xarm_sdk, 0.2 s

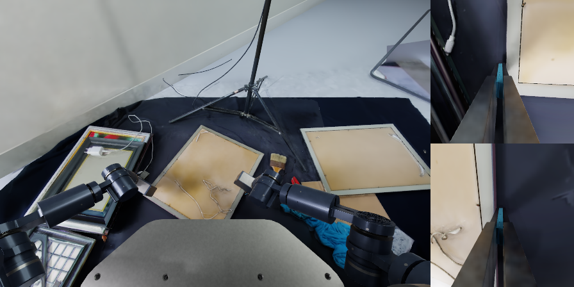R 526 -150 17, 24 13 -96, -48 -84 -23, 0. L 554 308 26, 28 -5 -96, -49 -86 -10, 0. Base. Camera 152 -1 904, 59 -1 -81, 0 -100 1
right.set_servo_cartesian([526.4, -150.2, 17.0, -166.3, -7.9, -31.8])
right.set_gripper_position(0)
left.set_servo_cartesian([554.2, 308.1, 25.6, -174.2, -15.6, -31.3])
left.set_gripper_position(0)
base.move(0.0, 0.0, 0.0)

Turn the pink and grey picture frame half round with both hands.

right.set_servo_cartesian([532.2, -152.2, 18.3, -166.0, -9.5, -30.0])
left.set_servo_cartesian([545.1, 306.4, 25.1, -175.0, -14.2, -29.4])
